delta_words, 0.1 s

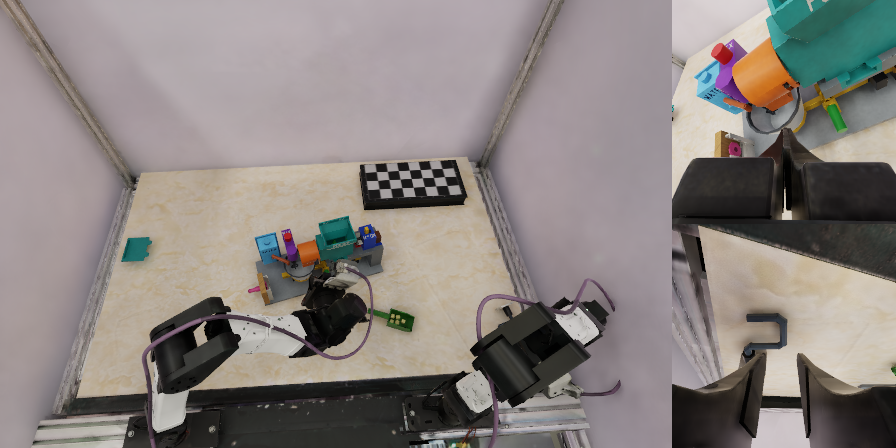R 425 936 315, -6 99 15, -94 -1 -33, 34. L -58 876 435, -17 22 96, 88 48 5, 0. Camera 983, 0 83 56, 100 0 0

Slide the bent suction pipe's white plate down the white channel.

R left 5 down 18 tipaway 0 open 1 L right 0
